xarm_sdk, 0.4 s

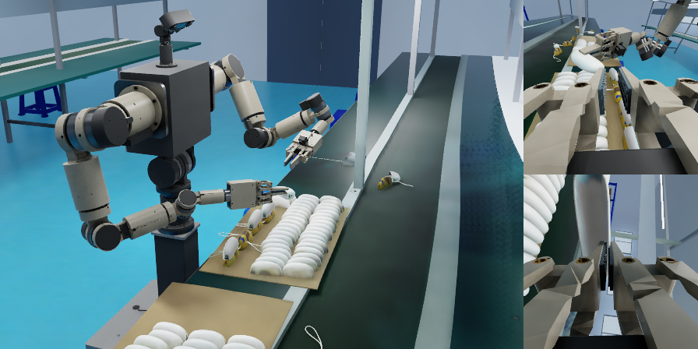R 433 -72 193, 74 67 -6, -5 14 99, 2. L 400 96 227, -17 -95 -26, -98 14 15, 13. Camera 948 -1674 861, -32 88 -34, 94 34 0
right.set_servo_cartesian([432.9, -72.0, 193.2, 93.4, 7.8, 132.5])
right.set_gripper_position(20)
left.set_servo_cartesian([400.0, 95.7, 227.3, 150.1, -72.7, -69.1])
left.set_gripper_position(150)

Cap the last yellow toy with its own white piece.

right.set_servo_cartesian([433.1, -72.0, 193.3, 93.4, 7.8, 132.5])
right.set_gripper_position(0)
left.set_servo_cartesian([409.3, 46.2, 206.3, 88.7, -39.4, -5.8])
left.set_gripper_position(160)
